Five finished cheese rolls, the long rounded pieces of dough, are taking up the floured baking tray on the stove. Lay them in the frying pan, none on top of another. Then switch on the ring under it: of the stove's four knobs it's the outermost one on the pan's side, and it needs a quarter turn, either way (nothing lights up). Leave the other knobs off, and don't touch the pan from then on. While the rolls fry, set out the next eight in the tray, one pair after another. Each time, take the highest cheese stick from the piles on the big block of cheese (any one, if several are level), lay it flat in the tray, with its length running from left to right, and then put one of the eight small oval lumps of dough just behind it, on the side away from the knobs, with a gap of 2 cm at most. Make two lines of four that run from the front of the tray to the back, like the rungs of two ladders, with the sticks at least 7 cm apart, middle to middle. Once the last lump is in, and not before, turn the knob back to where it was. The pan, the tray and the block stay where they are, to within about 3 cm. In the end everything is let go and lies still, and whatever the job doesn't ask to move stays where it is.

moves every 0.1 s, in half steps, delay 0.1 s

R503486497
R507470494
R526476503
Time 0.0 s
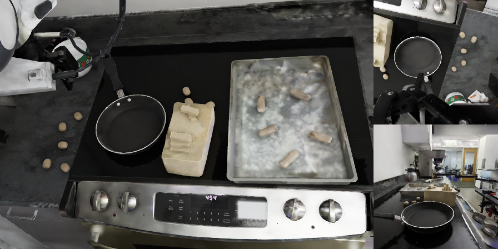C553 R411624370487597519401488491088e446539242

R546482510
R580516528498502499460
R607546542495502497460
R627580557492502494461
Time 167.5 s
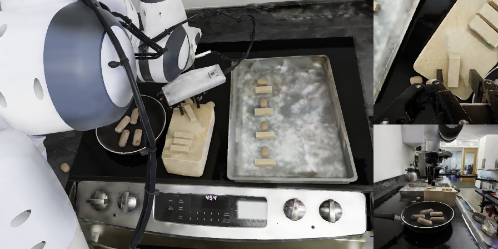C553 R468691404500600500407500463042e452554311

hold
hold
hold
hold
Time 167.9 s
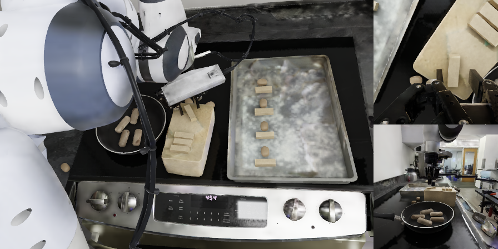C553 R468691404500600500407500463042e452555311

hold
hold
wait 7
R502510501
R503524503
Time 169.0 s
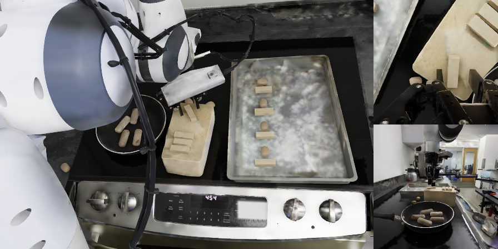C553 R468691403500600500407500463042e452555311

R503530503
R503536503
R502530506
R503524510
R502516514
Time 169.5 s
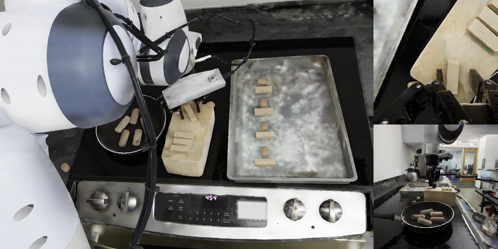C553 R468694402500600498407499463042e452556312

R502514516
R502512516
R502514514
R501514512504498501460
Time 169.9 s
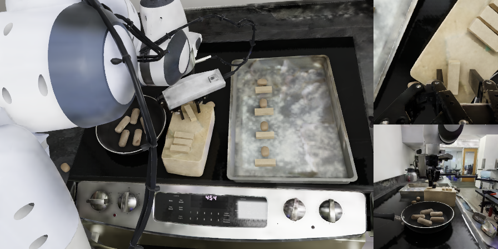C553 R468695403500600499407500463042e452556313

R500512508502498501460
R500506506501498502461
R499500502501498502470
R499496502501498502480
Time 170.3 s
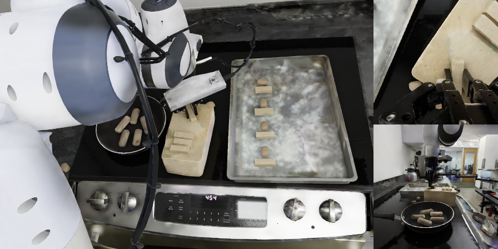C553 R468696404501600499407501463018e452557314

R498494501501498502484
R499480496501498502484
R500466494501500502484
R519450485501512502490
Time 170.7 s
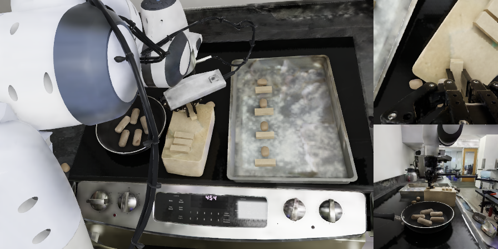C553 R468696405501600500407501463016e452557313

R538438471498522501490
R575452449498548501490
R603468429496572499490
R614494417496590499490
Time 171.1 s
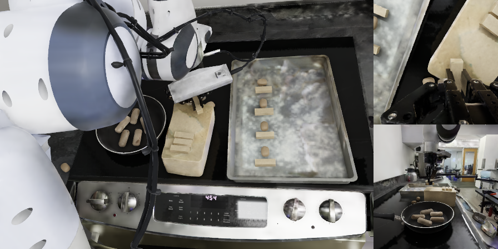C553 R478690404502600502402502479016e454555311

R611512414496598499490
R598522420499602498490
R590528428501604498490
R586532435503606495490
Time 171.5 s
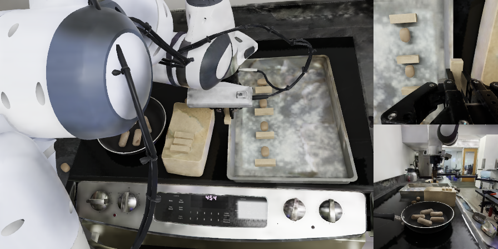C553 R496692393503600500404503528016e457554310

R588538441503606495490
R589540445505606495490
R591542446505606495490
R595544445505606495490
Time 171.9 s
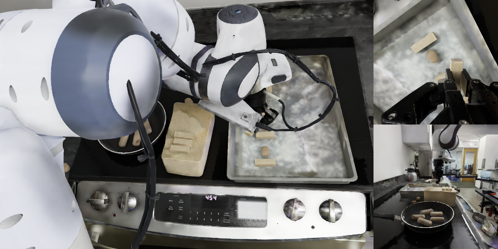C553 R511698386504600500431503572016e459556312

R599544444505606495490
R605546443505602495490
R610546446504598493490
R600542455505582495490
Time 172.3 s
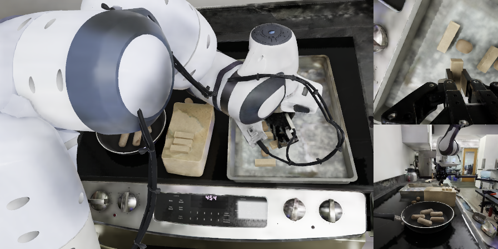C553 R524704378506600500470502595016e461560316

R586536466503566495490
R565530480503548495490
R551526490501536498490
R535524501501524498490
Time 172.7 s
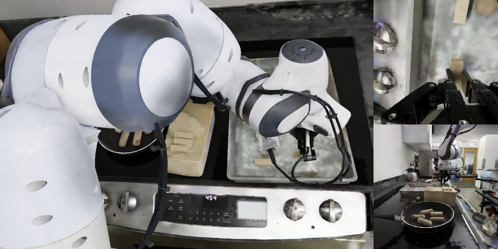C553 R537709372508600499500501600016e465565319

R524524506501516498490
R514522507499510498490
R508520506500508500490
R501512502502508499490
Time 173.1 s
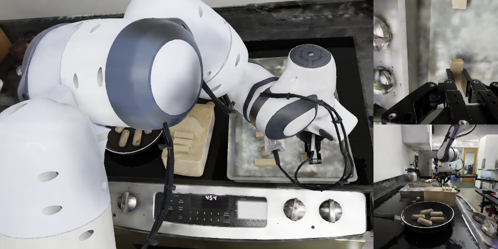C553 R541712372509600498506501600016e467568322

R499506496502508499490
R498502494502506499490
R497498495502506499490
R497498495502506501490
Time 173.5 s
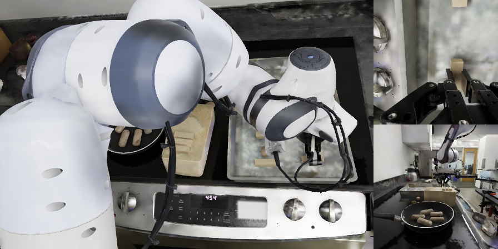C553 R541714372509600498506501600016e467569323

R495498495502506501490
R495498495
R495498495
R495498495
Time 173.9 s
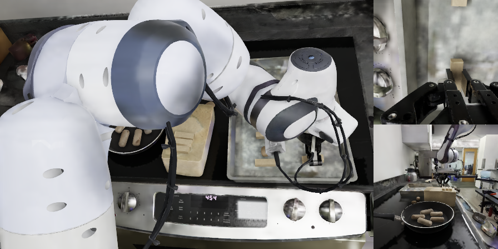C553 R541714372509600499507500600016e467570323

R495496495
R495496495
R495496497
R496494499
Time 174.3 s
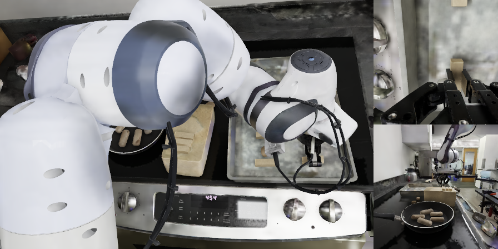C553 R541714371509600499509500600016e467569323

R496494499
R496494501
R498496501
hold
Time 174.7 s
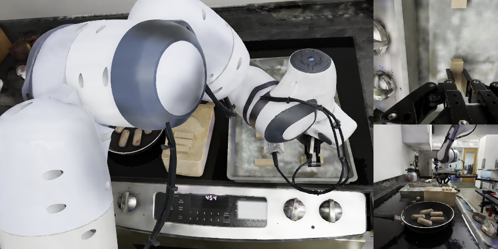C553 R541714371508600500509500600016e467569322

hold
hold
hold
R500500500498500501514
R500500500498500501513
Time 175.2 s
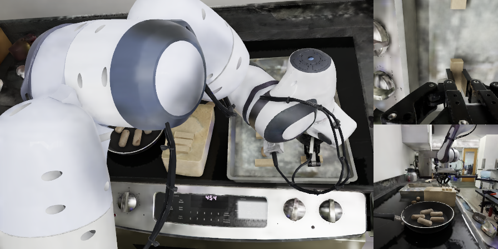C553 R541714371508600500509500600016e467569322

R498484501498500501513
R498468501498500501506
R477438514498488501520
R455414525496478501520
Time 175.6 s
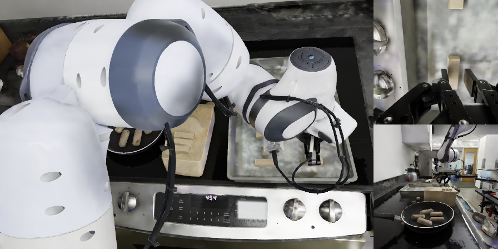C553 R541712372509600500509499600030e467567321

R415408548492460502517
R383410567491444505508
R364428578491428505500
R360442581490418503500
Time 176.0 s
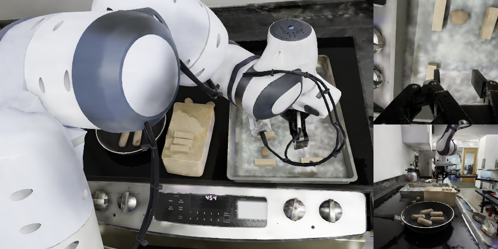C553 R527698384507600501486500599048e460560316

R363458583488408503500
R368468585488400503500
R374474592490396503500
R379476597490394503500
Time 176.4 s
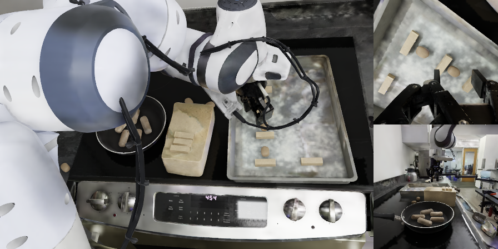C553 R503692398504600502442501582048e454557314

R382484600490394503500
R381490603490394503500
R384508606492400500500
R388526607492404500500
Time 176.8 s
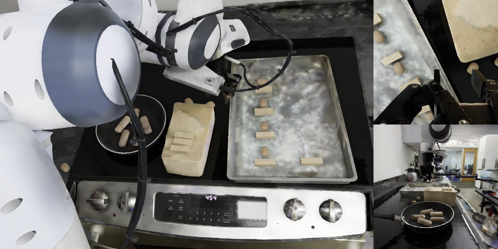C553 R482688412501600502409500543048e451559316

R410550595493420498500
R427564584493432498500
R454576566493448498500
R469580554493456498500
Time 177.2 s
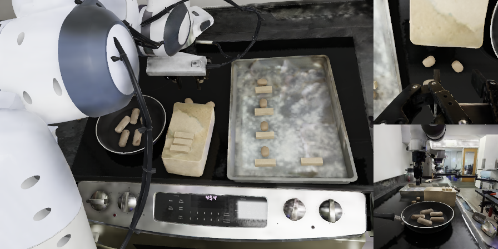C553 R466692424499600502400499509048e449565322

R487588543495462497500
R495594536495466497500
R506586531497474497500
R510578530497480497500
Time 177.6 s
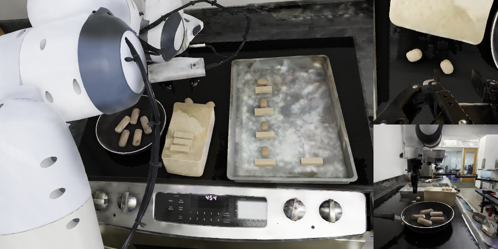C553 R463702427498600500400498495048e449572327

R513562525499486496500
R513548524499490496500
R508532514501490496500
R505522509501492496500
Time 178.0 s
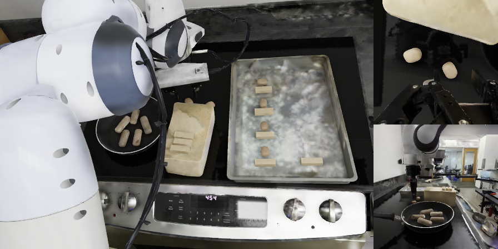C553 R463708428498600499400498492048e449577330

R504518507501492496500
R505516505499492496500
R507516504499492496500
R507516504499492496500
R507518504499492496500
R507516504499492496500
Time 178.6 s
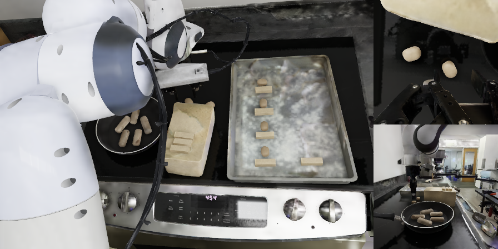C553 R463708428499600500400499491048e449577331

R507516504499494496500
R505514505
R504510507
R502506508
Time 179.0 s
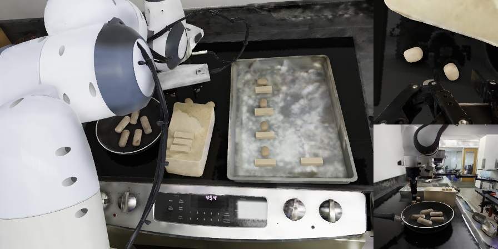C553 R463710428500600499401500489048e449578331

R502502506
hold
hold
hold
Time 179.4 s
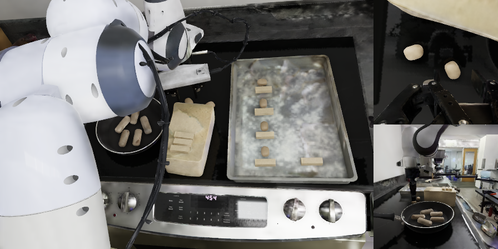C553 R463710429500600499401500488048e449579332

R501498498
R501498496
R501498496
R499498496
R499498496
R499498496
R499498496
R499498496
R499498496
R499498496
R499498496
R499514496500506500500
R499532498501510502500
R499538498501510502500
R499540502501510502500
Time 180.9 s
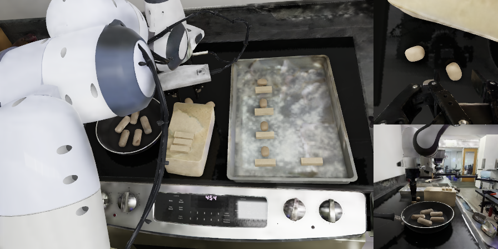C553 R464712429501600499401500489048e449580332

R497530505502508501500
R496518507502508501500
R494510510502508501500
R494506510502508501500
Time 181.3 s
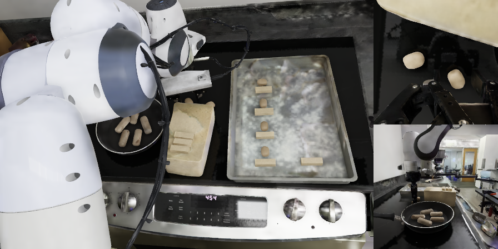C553 R464715428501600498401501490048e449582333

R495506512502508501500
R495506512502508501500
R496506509502506501460
R498506509502504501460
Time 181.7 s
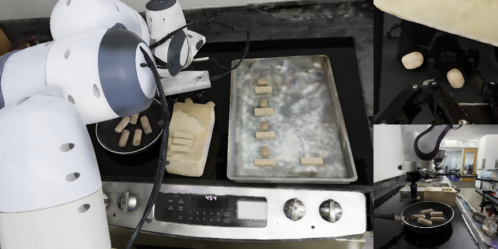C553 R464715428501600499400501492046e449582333

R500506506501502502460
R500502506501500502464
R501500504500500500473
R501498502500500500482
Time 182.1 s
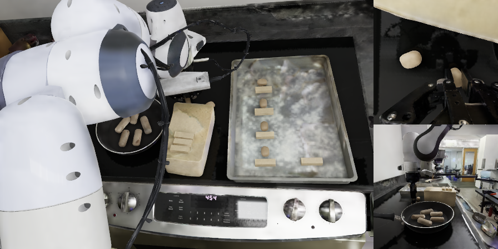C553 R464716429500600500400500493018e449582333

R499482498500500500482
R501466496498500501482
R504422493
R507380486500502500490
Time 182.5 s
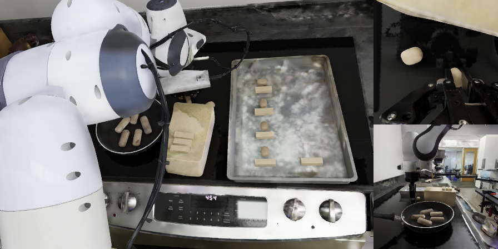C553 R464714431501600501400501493018e449580332

R522340467499504498490
R535318447
R566340414497506497490
R590370389497506495490
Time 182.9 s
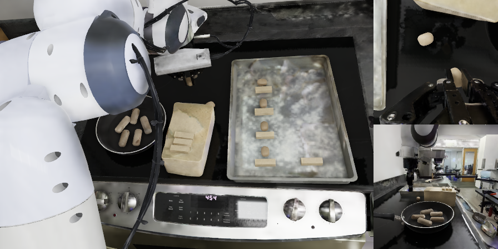C553 R470692432501600504400501497018e450571326

R617426367497506495490
R630470353497504495490
R637512353497502495490
R638538359500500494490
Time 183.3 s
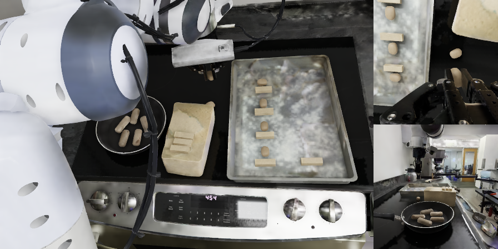C553 R490684418504600503400504504018e454561318

R632554367502498493490
R625562373503498495490
R619564379503498495490
R618566385505500497490
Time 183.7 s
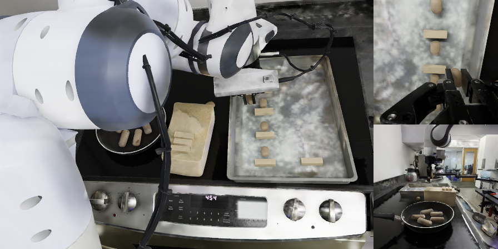C553 R512694401509600504401508508018e461560315

R616568392
R613570397506498498490
R595562414504498499490
R574554430
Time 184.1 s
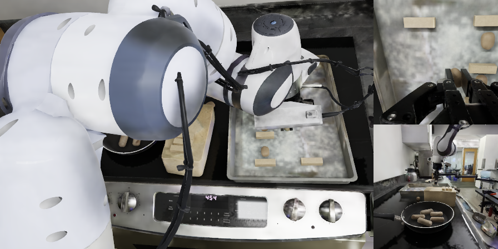C553 R533704385511599505401511512018e470562315

R550544454504494501490
R532534473504494501490
R518530489502492501490
R508526500502492501490
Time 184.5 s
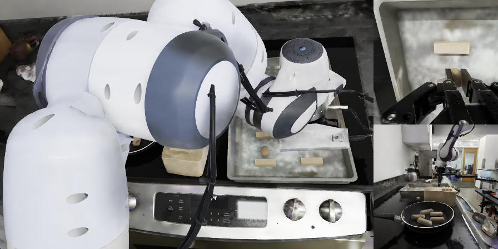C553 R541710379512599506401511513018e475566316

R502522506502492501490
R498520507502492501490
R494514502503494503490
R492508494503494503490
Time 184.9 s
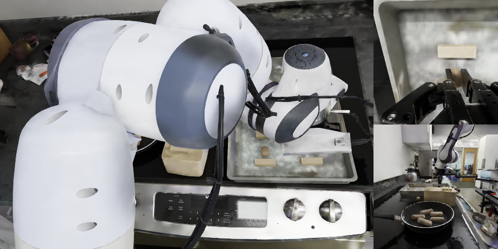C553 R542713379512599506401512513017e477568317

R494502493503494503490
R495500495502492501490
R493498496502492501490
R491498496502492501490
